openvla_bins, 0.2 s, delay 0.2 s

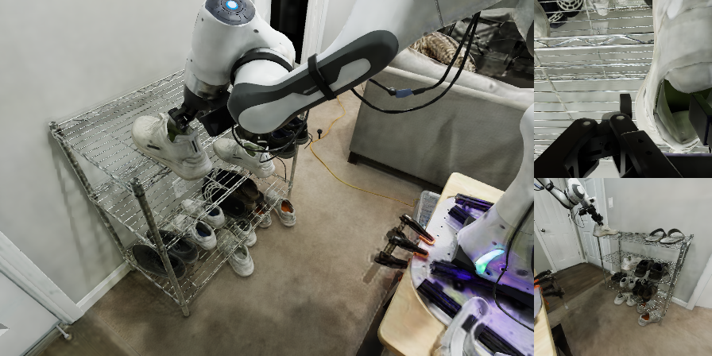R -186 -137 709, -39 32 86, -67 54 -51, 46. Camera 661, 4 -71 -70

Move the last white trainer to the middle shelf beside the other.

125 130 134 127 127 128 135
